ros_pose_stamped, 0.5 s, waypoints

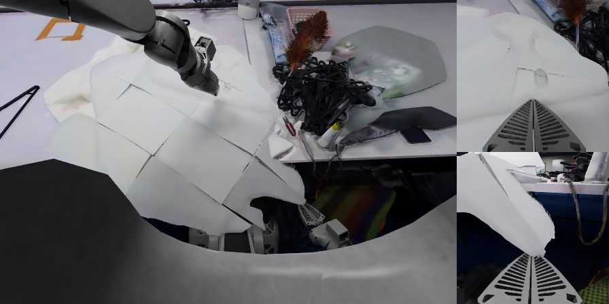R 87 -265 -114, 85 33 -41, 36 -93 -1, 0. L 436 81 161, 48 -21 -85, -41 -91 0, 0. Base. Head 0 60. Camera -110 26 653, 50 1 -87, 0 -100 -1
right_pose: {position: {x: 0.0874, y: -0.2654, z: -0.1139}, orientation: {x: -0.826, y: -0.154, z: -0.533, w: 0.103}}
right_gripper: {position: 0.0000}
left_pose: {position: {x: 0.4365, y: 0.0814, z: 0.1606}, orientation: {x: 0.941, y: -0.200, z: 0.269, w: 0.055}}
left_gripper: {position: 0.0000}
base: {forward: 0.0000, left: 0.0000, turn_left: 0.000}
head: {pan: 0.000, tilt: 1.042}

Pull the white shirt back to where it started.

right_pose: {position: {x: 0.0837, y: -0.2701, z: -0.1070}, orientation: {x: -0.819, y: -0.155, z: -0.542, w: 0.106}}
left_pose: {position: {x: 0.4359, y: 0.0815, z: 0.1601}, orientation: {x: 0.940, y: -0.200, z: 0.271, w: 0.058}}
base: {forward: 0.0001, left: 0.0001, turn_left: 0.001}
head: {pan: 0.000, tilt: 1.028}
